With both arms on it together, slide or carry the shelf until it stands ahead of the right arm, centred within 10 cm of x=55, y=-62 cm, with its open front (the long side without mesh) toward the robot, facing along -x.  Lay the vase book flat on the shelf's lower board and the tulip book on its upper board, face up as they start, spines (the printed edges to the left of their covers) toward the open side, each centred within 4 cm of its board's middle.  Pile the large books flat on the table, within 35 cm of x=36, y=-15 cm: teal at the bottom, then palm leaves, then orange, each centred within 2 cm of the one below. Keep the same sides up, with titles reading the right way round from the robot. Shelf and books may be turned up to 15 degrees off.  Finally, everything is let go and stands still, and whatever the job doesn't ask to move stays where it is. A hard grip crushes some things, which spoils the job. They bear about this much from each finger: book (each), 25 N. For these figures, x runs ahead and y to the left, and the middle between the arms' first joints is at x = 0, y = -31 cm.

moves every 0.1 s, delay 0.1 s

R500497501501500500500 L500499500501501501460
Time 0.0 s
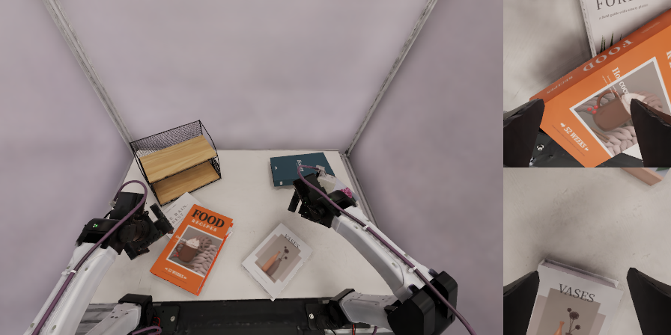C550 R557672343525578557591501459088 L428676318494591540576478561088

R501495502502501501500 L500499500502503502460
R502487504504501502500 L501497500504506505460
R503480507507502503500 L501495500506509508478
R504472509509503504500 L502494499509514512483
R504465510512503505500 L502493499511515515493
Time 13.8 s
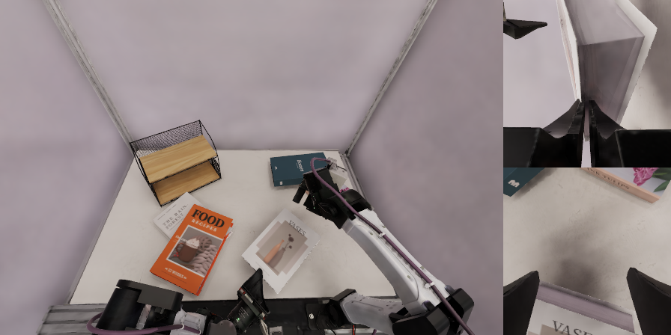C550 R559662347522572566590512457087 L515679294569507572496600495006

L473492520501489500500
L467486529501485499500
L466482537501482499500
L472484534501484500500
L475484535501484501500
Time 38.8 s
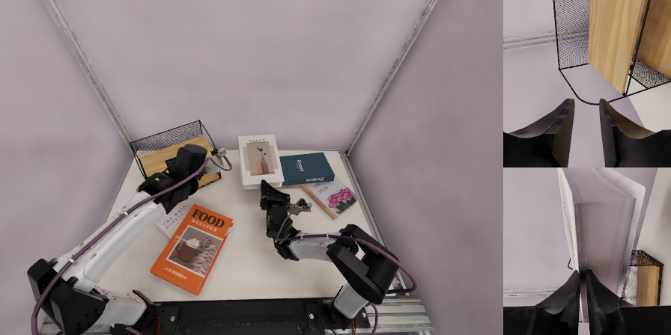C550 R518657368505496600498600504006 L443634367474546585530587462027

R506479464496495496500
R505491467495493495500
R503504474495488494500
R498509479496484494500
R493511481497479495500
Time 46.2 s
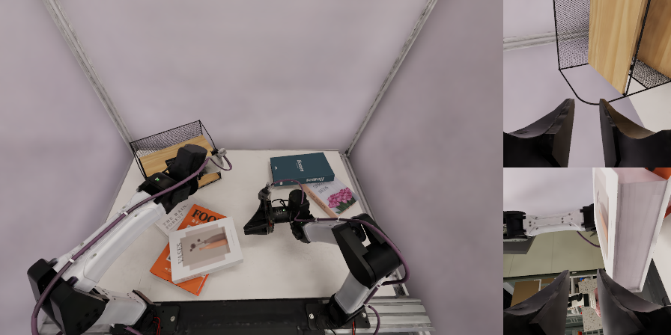C550 R499669325401504489505600500027 L443634367474546585530587462027

R501497500
hold
hold
hold
R500501500499502499540
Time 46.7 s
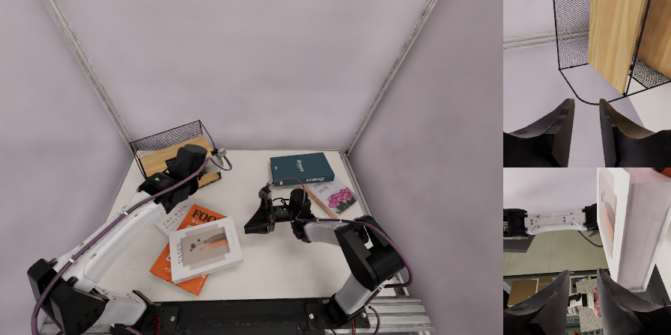C550 R499668325401504489504600501027 L443634367474546585530587462027

R500501500499504499540
R501502502499509498534
R502503503499513498506
R505508506498519497500
R507512509497523496500
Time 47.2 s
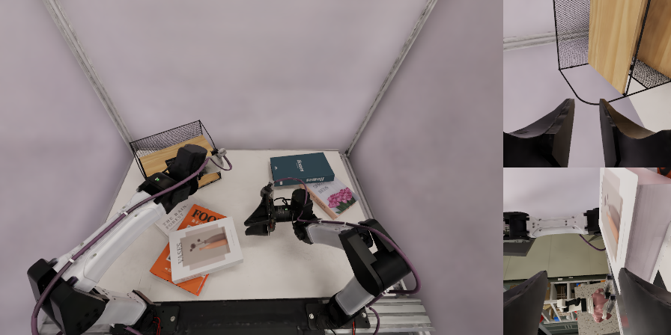C550 R500666325400504496504600503070 L443634367474546585530587462027

R510515514496527495500
R513516519496529495500
R517518523496529495500
R520520526496530495500
R524522529496530495500
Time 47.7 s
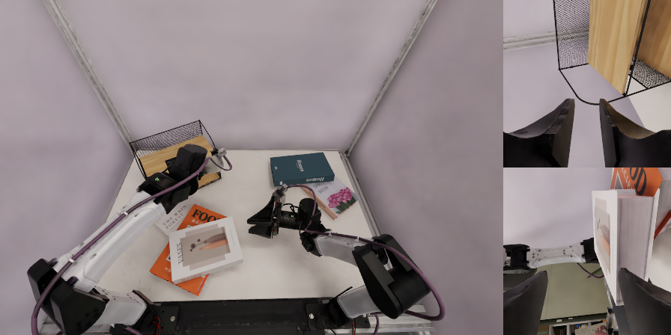C550 R503669330403509524509600500070 L443634367474546585530587462027

R526523530496530495500
R529523532497530496500
R531523533497530496500
R533523534497530496500
R534520535499530496500
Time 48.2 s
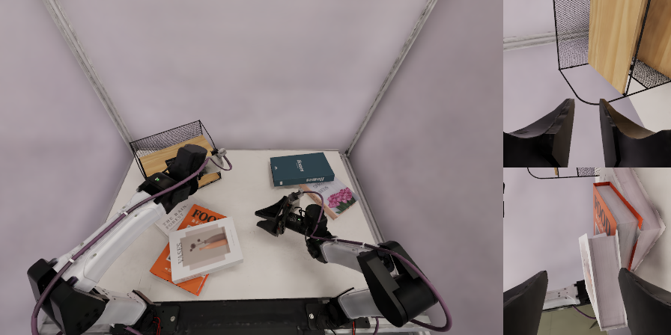C550 R512675341417516553514599493070 L443634367474546585530587462027

R535519535500530497500
R537520535500530497500
R538523536499530497500
R539524536498530497500
R539524536498530497500
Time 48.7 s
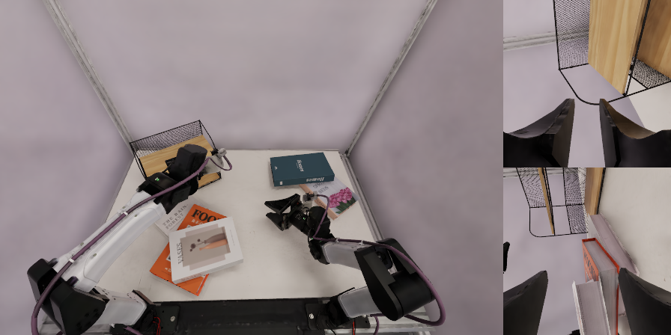C550 R523681354438520576517598489070 L443634367474546585530587462027

R540522535499530498500
R540520535500530498500
R539516536501530498500
R538512537502531498500
R537507538503531499500
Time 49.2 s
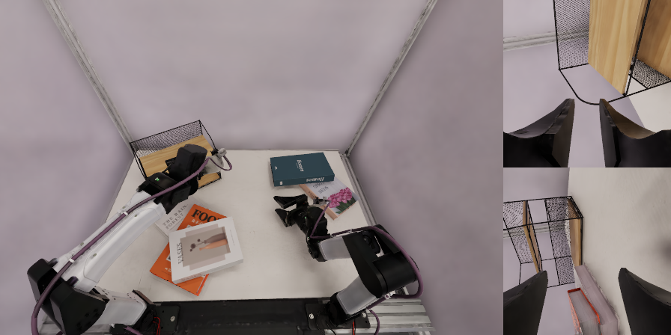C550 R534691365465527590520596479070 L443634367474546585530587462027

R536504538504531499500
R535505534504531499500
R526503524504524500500
R523503521503523500500
R520502518503522500500
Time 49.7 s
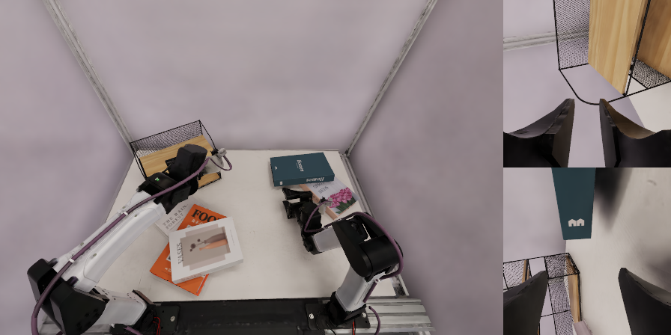C550 R544694377493526596518595475070 L443634367474546585530587462027

R518502518503521500500
R516506515502520500500
R516509511500519500500
R515509509500518500500
R513509507500517500500
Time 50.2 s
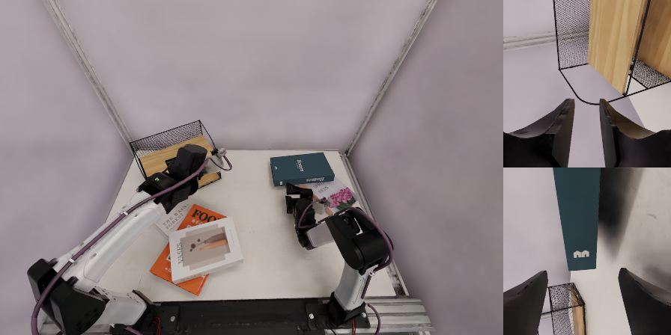C550 R548693383511523597514596475070 L443634367474546585530587462027

R512510506499517499500
R511512505499517499500
R511511505499516499500
R510511503499515499500
R510512501498513499500
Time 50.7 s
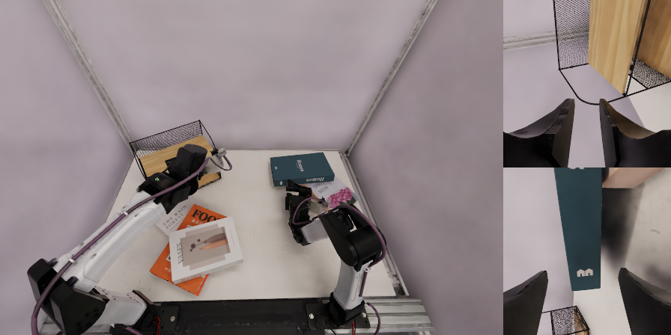C550 R550693386525522594512596474071 L443634367474546585530587462027

R508511499498510500500
R506511497498508500500
R505511497499506500500
R503510497499505500500
R502510497499504500500
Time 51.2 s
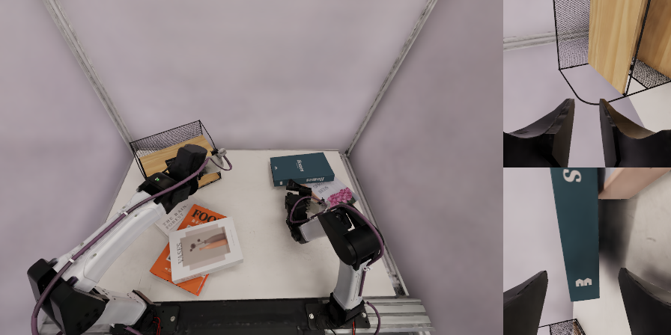C550 R552694387531523592512595472071 L443634367474546585530587462027

R501508498500503500500
R501504499
hold
R501497501
R500496501
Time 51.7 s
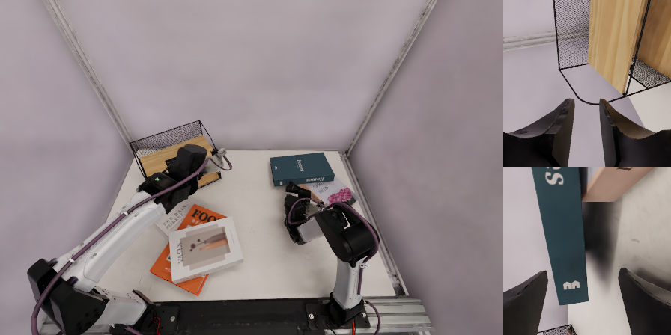C550 R552697386534524591511595471071 L443634367474546585530587462027

R499497501
hold
hold
hold
hold
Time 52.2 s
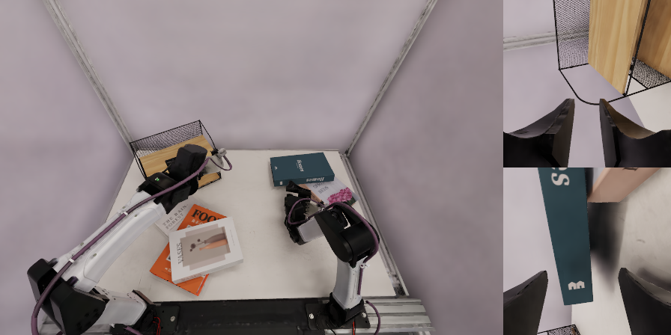C550 R552696386534522591511596473071 L443634367474546585530587462027

hold
R500500501
R501499503
R502498508499500500500
R503496513
R506498519
R509504521496499500500
R511510521495499499500
R510513519494498498500
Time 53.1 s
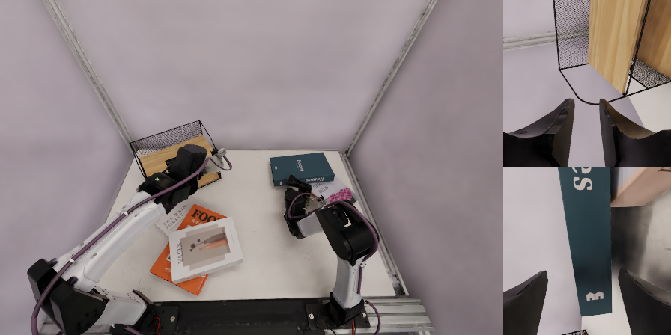C550 R554692393535521591508597475071 L443634367474546585530587462027

R506513515495497498500
R504512513495497498500
R503510511496497498500
R503508510496498498500
R504507509496498498500
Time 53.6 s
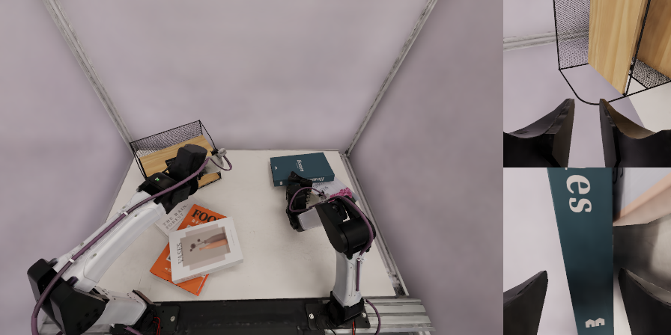C550 R555694399534522591508596474071 L443634367474546585530587462027

R504508508496498498500
R504508508496498498500
R505509508496498498500
R503509506496498498500
R502507504497498498500
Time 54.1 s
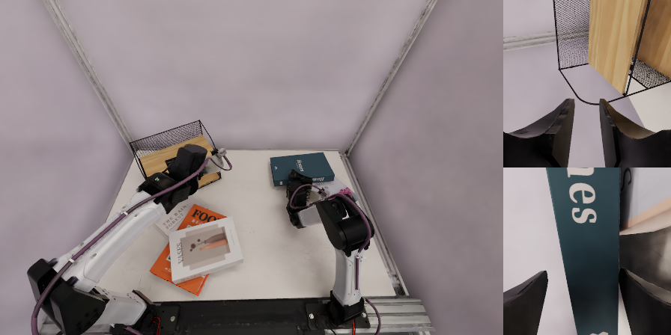C550 R556695402535522591508596474071 L443634367474546585530587462027

R501507501497498498500
R501507501497498499500
R501506501497498499500
R501506501497498499500
R502505500497499499500
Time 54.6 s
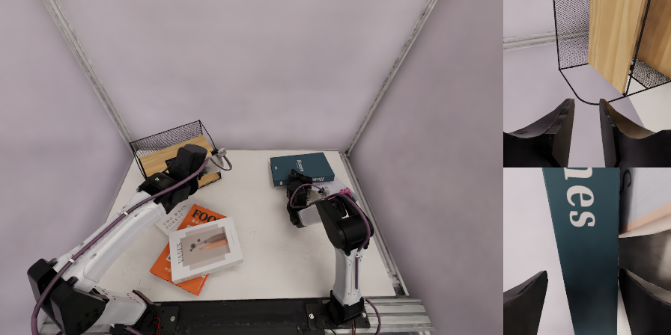C550 R556695402534523591509596473071 L443634367474546585530587462027

R501504500
R500502500
hold
hold
hold
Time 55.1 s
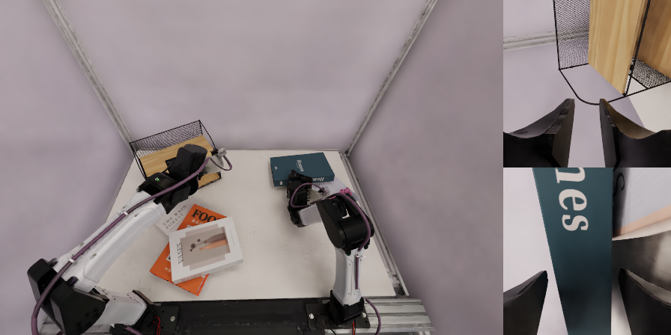C550 R556697402533525591510595471071 L443634367474546585530587462028

hold
R500499500501500500494
R500499500501500500494
R500499500501500500487
R500499500501500500487
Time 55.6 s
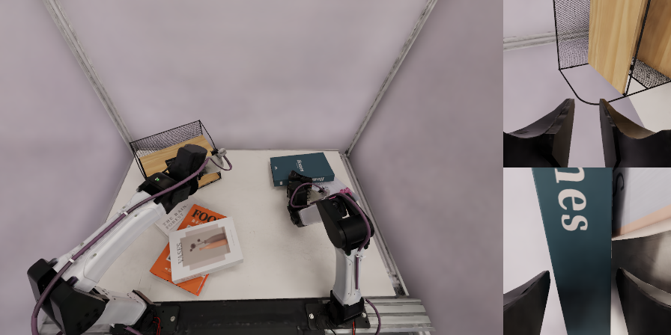C550 R556697402533525591510595471063 L443634367474546585530587462028

R500499500501500500487
R500499500501500500487
R500499500501500500487
R500499500501500500487
R500499500500500500487
